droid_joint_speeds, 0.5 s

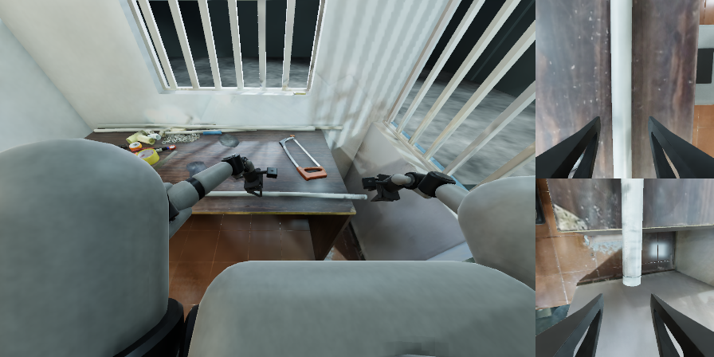R joints -8 59 -9 -90 -21 -4 -60, 522 -396 49, 27 18 -95, 96 -6 26, 47. L joints -32 27 -41 -80 -21 22 -68, 554 93 38, -1 -34 -94, -100 2 0, 48. Torso joints 616. Base. Camera 63 58 622, 70 0 -72, 0 -100 0

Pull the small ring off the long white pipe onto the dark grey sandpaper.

[-0.09, -0.21, -0.02, 0.27, -0.16, -0.13, 0.00, 0.48, 0.04, -0.09, 0.03, 0.16, -0.07, -0.10, 0.04, 0.47, 0.000, 0.000, 0.000, 0.000]
